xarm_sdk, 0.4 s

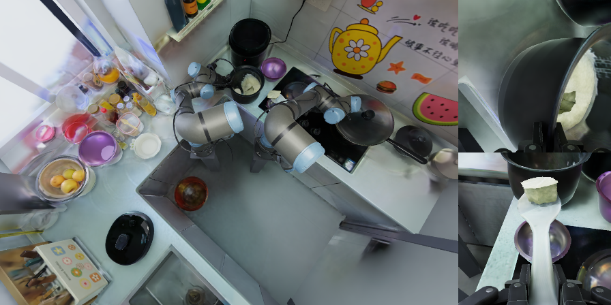R 225 -374 182, 36 66 -66, 88 -48 0, 26. L 382 37 141, 24 -60 -77, 29 -71 64, 14. Camera -352 -19 1207, 26 4 -97, 4 -100 -3
right.set_servo_cartesian([224.7, -373.7, 181.6, -179.7, -48.7, 61.3])
right.set_gripper_position(251)
left.set_servo_cartesian([382.4, 37.4, 140.6, 139.9, 0.1, 22.2])
left.set_gripper_position(133)

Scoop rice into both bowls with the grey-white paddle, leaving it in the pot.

right.set_servo_cartesian([207.9, -396.2, 143.7, -179.2, -48.2, 57.3])
right.set_gripper_position(0)
left.set_servo_cartesian([382.3, 37.5, 140.5, 140.0, 0.1, 22.2])
left.set_gripper_position(0)
